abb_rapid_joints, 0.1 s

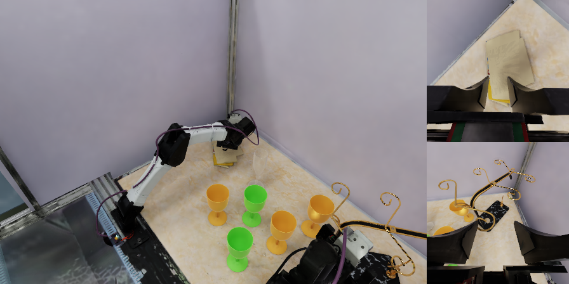R joints 3 57 58 -12 14 1, 352 -326 315, 96 -19 -20, -19 -98 3, 87. L joints -5 137 120 -45 -48 -38, 543 374 74, 36 71 -60, 77 -59 -24, 45. Camera -107 -362 1019, 45 57 -69, 78 -62 0
T_ROB_R: MoveAbsJ [3.4,57.1,58.1,-12.4,14.4,1.0], vmax, fine, tool0;
T_ROB_R: g_MoveTo 86.8;
T_ROB_L: MoveAbsJ [-4.7,137.4,119.7,-44.9,-48.1,-37.8], vmax, fine, tool0;
T_ROB_L: g_MoveTo 44.8;

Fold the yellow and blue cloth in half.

T_ROB_L: MoveAbsJ [-3.0,120.3,104.9,-32.8,-40.3,-30.7], vmax, fine, tool0;
T_ROB_L: g_MoveTo 55.5;
